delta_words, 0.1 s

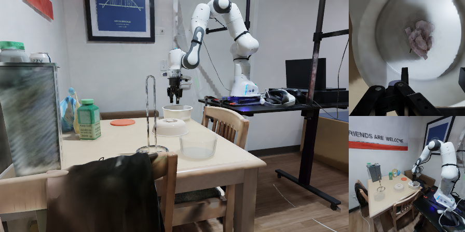R 1 206 1444, 0 100 -1, 60 -1 -80, 63. Camera 328, 0 20 98, 100 0 0

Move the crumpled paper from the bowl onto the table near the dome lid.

R right 14 up 6 away 10 tipaway 1 ccw 3 open 25
